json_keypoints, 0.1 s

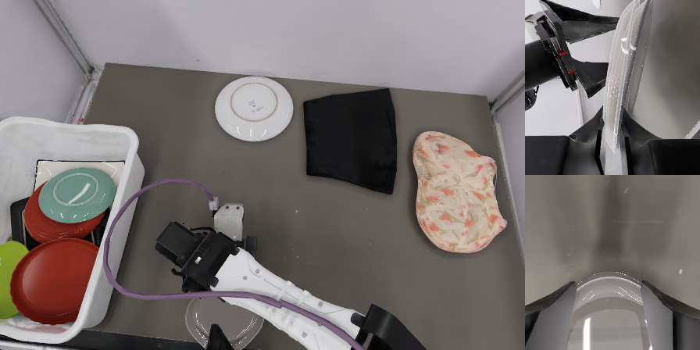R 216 82 48, 28 -3 -96, 4 -100 4, 69. L 108 81 81, 97 0 -25, -25 3 -97, 12. Camera 124 4 770, 41 4 -91, 10 -99 1
{"right": {"points": [182.5, 85.5, 162.6, 214.8, 126.1, 45.6, 218.2, 37.2, 49.6]}, "left": {"points": [-8.7, 80.9, 111.1, 103.6, 81.2, 65.8, 111.6, 80.3, 97.0]}}

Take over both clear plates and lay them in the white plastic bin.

{"right": {"points": [201.7, 58.2, 183.4, 236.4, 101.9, 68.3, 240.5, 13.5, 70.0]}, "left": {"points": [0.0, 81.4, 129.7, 112.7, 83.7, 87.5, 118.1, 83.7, 106.7]}}
